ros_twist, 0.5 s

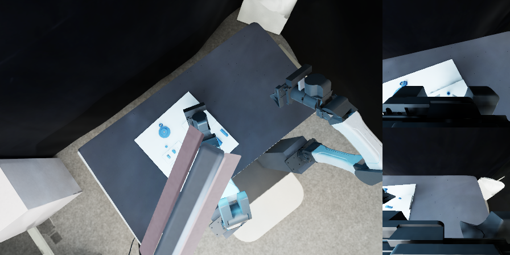R 332 -256 231, 74 -2 -67, -2 -100 0, 74. L 480 80 83, 69 -22 -69, -30 -95 0, 32. Camera 355 200 1075, 10 -8 -99, -62 -78 0

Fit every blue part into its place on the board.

right_twist: {linear: {x: 0.000, y: 0.000, z: 0.000}, angular: {x: 0.00, y: 0.00, z: 0.00}}
right_gripper: {position: 0.074}
left_twist: {linear: {x: -0.001, y: -0.002, z: -0.024}, angular: {x: -0.01, y: -0.01, z: 0.00}}
left_gripper: {position: 0.032}
